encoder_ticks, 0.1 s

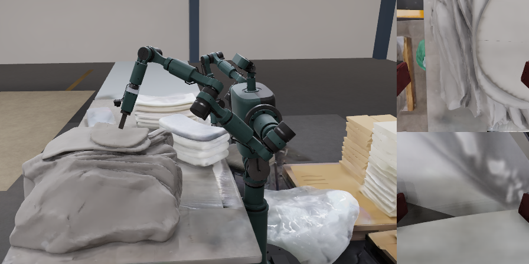R joints 40 30 50 124 87 18 -12, 104 -518 34, 4 35 -94, -56 79 27, 85. L joints -50 83 27 -44 -124 91 -31, 585 273 498, 35 -1 -94, -3 -100 0, 85. Camera 441 1714 971, -10 -93 -34, -99 11 0
2507,2387,2621,3459,3040,2252,1914,85,1479,2994,2356,1549,642,3087,1698,85

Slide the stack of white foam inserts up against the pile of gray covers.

2485,2387,2668,3468,3126,2240,1863,86,1479,2994,2356,1549,642,3087,1698,86
